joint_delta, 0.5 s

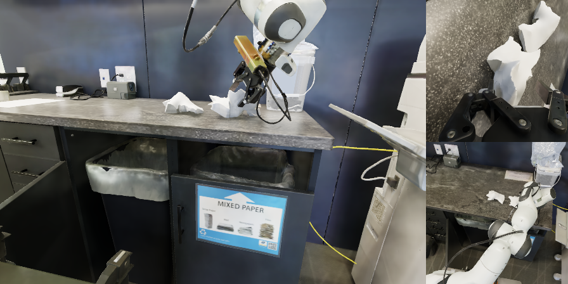R joints -32 51 15 -68 34 119 6, 778 -157 76, 33 58 -75, 60 49 64, 75. Camera 35 -250 151, 93 21 -31, 23 -97 2

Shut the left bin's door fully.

R464447490497496434506499
